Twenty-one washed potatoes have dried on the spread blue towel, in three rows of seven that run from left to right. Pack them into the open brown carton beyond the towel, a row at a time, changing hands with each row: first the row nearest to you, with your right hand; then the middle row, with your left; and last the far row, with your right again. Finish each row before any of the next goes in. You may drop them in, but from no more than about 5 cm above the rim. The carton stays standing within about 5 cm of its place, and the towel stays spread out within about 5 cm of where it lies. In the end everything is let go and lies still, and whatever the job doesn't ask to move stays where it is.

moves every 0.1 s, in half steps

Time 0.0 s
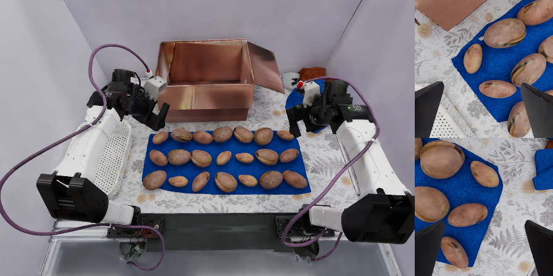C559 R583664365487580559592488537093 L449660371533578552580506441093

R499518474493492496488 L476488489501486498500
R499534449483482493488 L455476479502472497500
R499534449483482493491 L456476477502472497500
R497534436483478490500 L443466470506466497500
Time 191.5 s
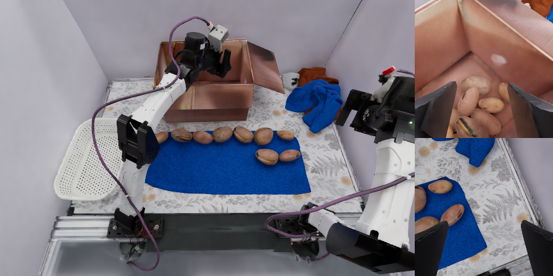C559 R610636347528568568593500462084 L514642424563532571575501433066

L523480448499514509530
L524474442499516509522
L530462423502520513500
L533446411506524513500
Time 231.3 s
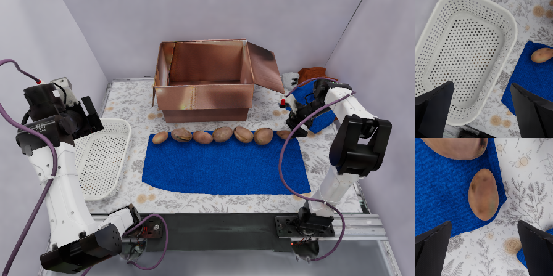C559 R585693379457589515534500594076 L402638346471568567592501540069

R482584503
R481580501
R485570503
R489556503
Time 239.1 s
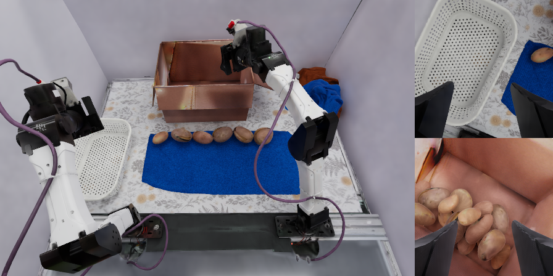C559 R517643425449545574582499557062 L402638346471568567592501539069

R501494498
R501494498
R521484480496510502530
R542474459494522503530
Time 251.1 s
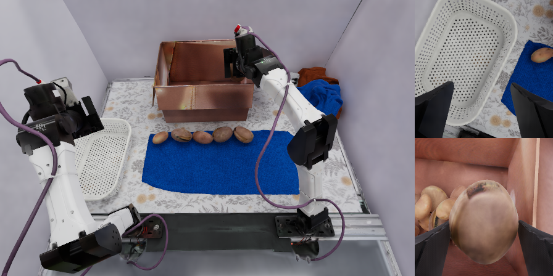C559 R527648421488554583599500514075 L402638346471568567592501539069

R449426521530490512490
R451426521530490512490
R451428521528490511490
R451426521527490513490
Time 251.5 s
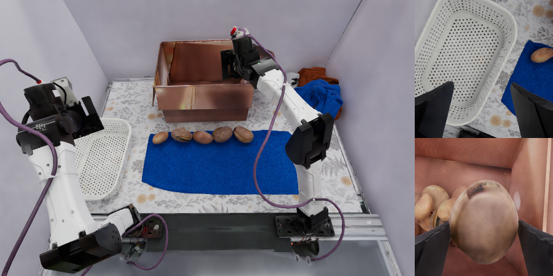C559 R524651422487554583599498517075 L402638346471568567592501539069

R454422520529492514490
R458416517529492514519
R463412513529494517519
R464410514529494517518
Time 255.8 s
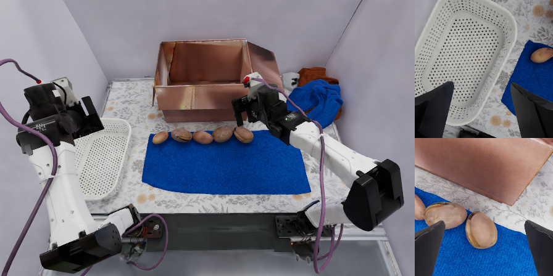C559 R534662381468551580590491542092 L402638346471568567592501539069

R515582481501488498500
R517580482502490501500
R517580482502490501500
R514570487502490501500
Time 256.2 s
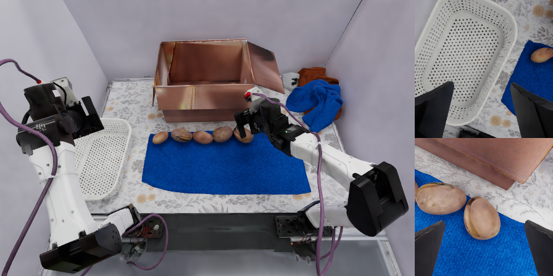C559 R537674376464553577588491547092 L402638346471568567592501539069

R512562491503492502500
R509548496503494502500
R509542496503494502500
R508538498
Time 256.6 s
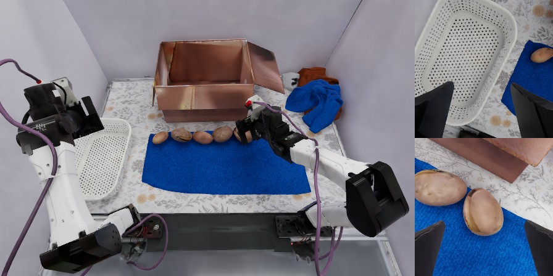C559 R538680374461552576586490550092 L402638346471568567592501539069

R508538498502496501500
R508538498
R508536498500496500500
R511540497
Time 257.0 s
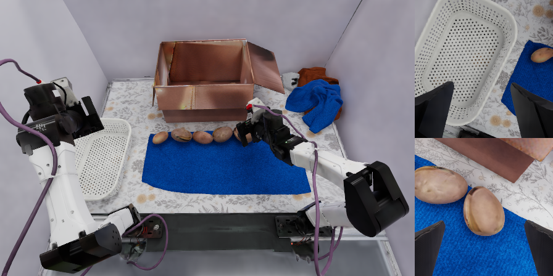C559 R538682374459551576585490552092 L402638346471568567592501539069

R512542495
R510544494497498498500
R509540496
R508534498
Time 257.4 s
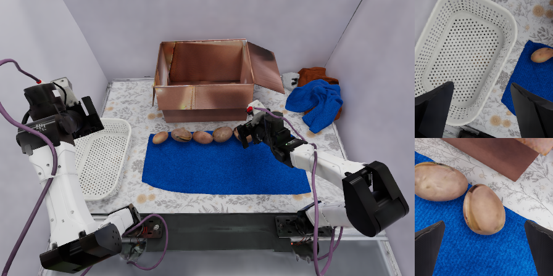C559 R538684373458550576584489553092 L402638346471568567592501539069

R510534499
R510534499494502499500
R510536499494502499500
R510536499494502499500
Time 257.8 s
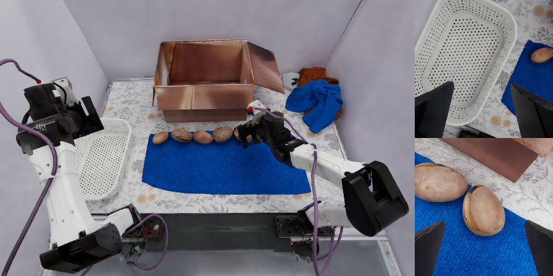C559 R538685373458550576584489553092 L402638346471568567592501539069

R508534498492502498500
R504522498
R500506500
hold
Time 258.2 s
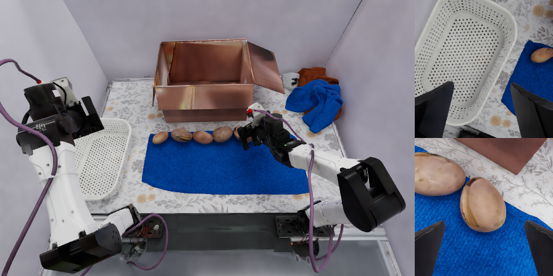C559 R539688373459553575584490553092 L402638346471568567592501539069

hold
R491522511
R483546522
R478566534
R477570535
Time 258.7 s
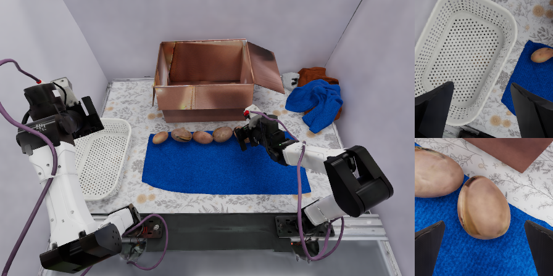C559 R538697376460555573584490553092 L402638346471568567592501539069

R479552536505500503500
R479534536510500503500
R480518535511500504500
R482510531511500504500
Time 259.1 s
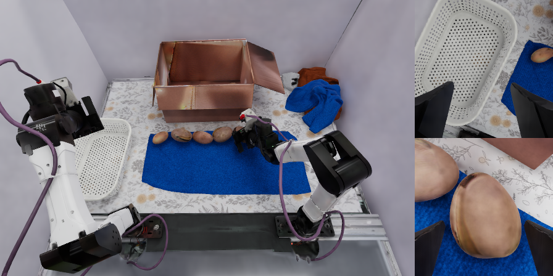C559 R536706379460555573584491553092 L402638346471568567592501539069

R483496525510500503500
R487492518506500501500
R491494511
R492494509
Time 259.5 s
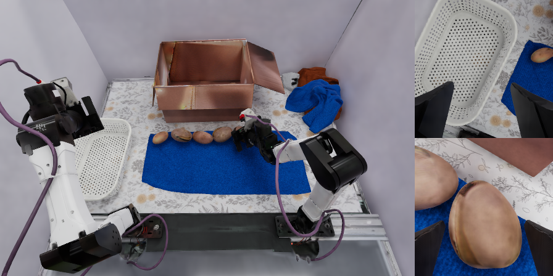C559 R535706381459553574584490553092 L402638346471568567592501539069

R492494509
R492494509
R493494508502500501460
R494494506502500501460
R498494503500500500460
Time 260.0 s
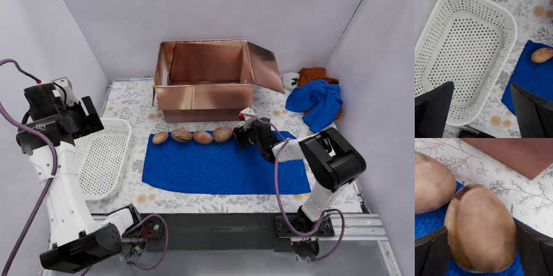C559 R535706382460552575584490553066 L402638346471568567592501539069

R496496502500500500460
R497496501502500501460
R497496501502500501460
R498470499503500502490
R499446495505500503490
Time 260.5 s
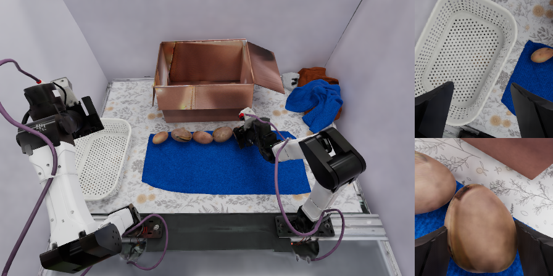C559 R535706382460553574584490553066 L402638346471568567592501539069

R498406487508500507490
R496366484513500510490
R486330485519500515490
R480316486521500516490
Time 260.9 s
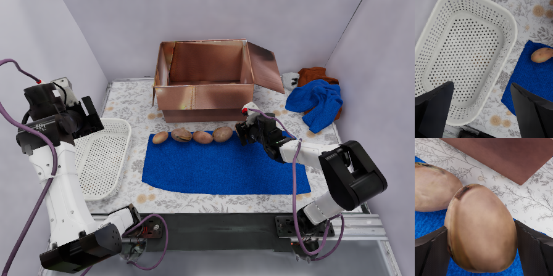C559 R535690379458550576584490553066 L402638346471568567592501539069

R477320492517500514490
R481330494511502513490
R485342510507504511490
R487348523507506511490
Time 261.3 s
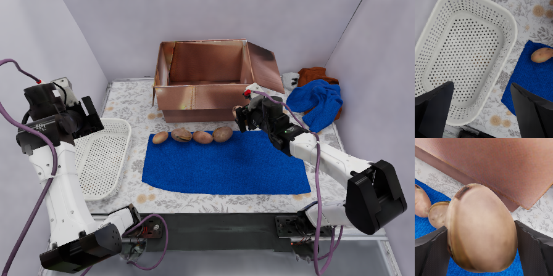C559 R531668380454542579584492553066 L402638346471568567592501539069

R489350540508506509490
R487352550510508510490
R486364568507508511490
R486380577506508510490
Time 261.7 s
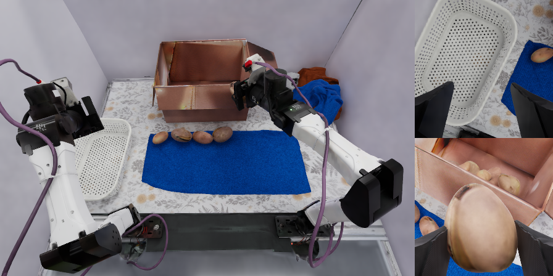C559 R526641389453534582585493552066 L402638346471568567592501539069

R487400594504510509490
R489408607506510510490
R488440606503510511490
R487468599501508510490
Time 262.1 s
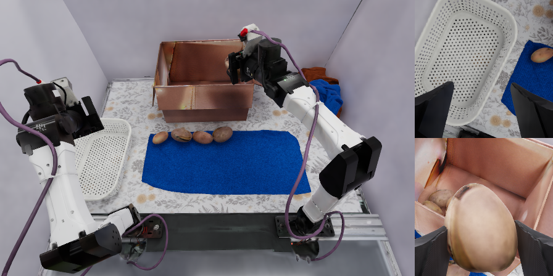C559 R523630404455531584587495549066 L402638346471568567592501539069

R489490584499508509490
R488510574499506506490
R487512562500506507490
R491510552503506506490
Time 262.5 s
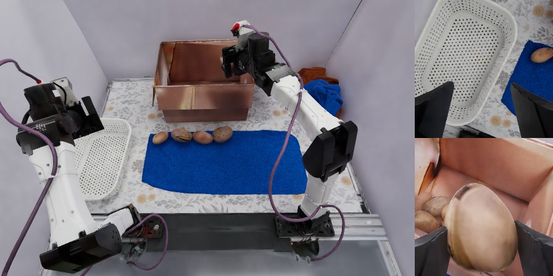C559 R518637416457535583588498547066 L402638346471568567592501539069

R497496542505506507490
R499486534507506508490
R499478530509504508490
R501476526509504508490
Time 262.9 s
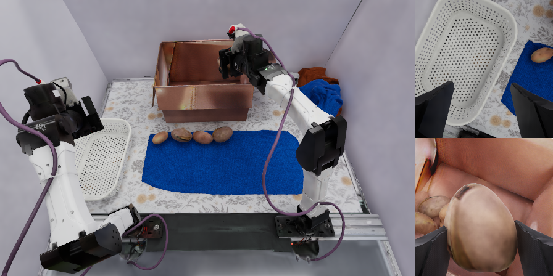C559 R516643420457538582589499546066 L402638346471568567592501539069

R501476526509504508490
R502476524509504508490
R502474524509504508490
R503472523511504509490
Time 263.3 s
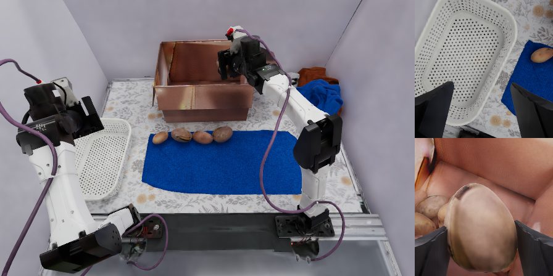C559 R516645422458539582589500546066 L402638346471568567592501539069

R502470524511504509490
R504468521511504509490
R504462521512504507527
R506458517514504508527
